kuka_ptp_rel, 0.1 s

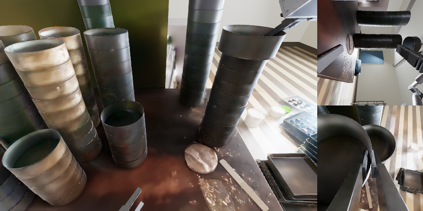R joints 46 50 1 -75 99 88 27, 586 -341 523, 67 15 -72, 21 -98 -1, 7. L joints -25 -92 152 -132 -12 -5 -25, 305 44 148, 82 -57 1, 0 1 100, 92. Torso joints 532. Base. Head -4 39. Camera 135 -5 633, 78 -3 -63, -3 -100 1

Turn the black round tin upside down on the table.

R: PTP_REL {A1 0.63, A2 -1.08, A3 0.59, A4 -4.61, A5 1.60, A6 -0.80, A7 1.33}
R: GRIP(0.0)
